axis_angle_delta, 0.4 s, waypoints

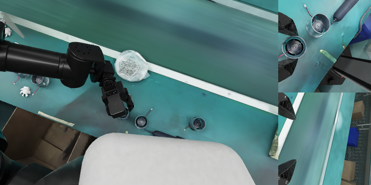R 381 -445 254, 77 31 -55, 38 -92 2, 92. L 197 127 37, -36 -30 -88, -64 77 0, 51. Camera 161 40 880, 16 6 -98, 35 -94 0

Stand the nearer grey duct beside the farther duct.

left position: 0.0 0.0 0.9; rotation: 0.25 -0.21 0.95 0.9; gripper: 0.9
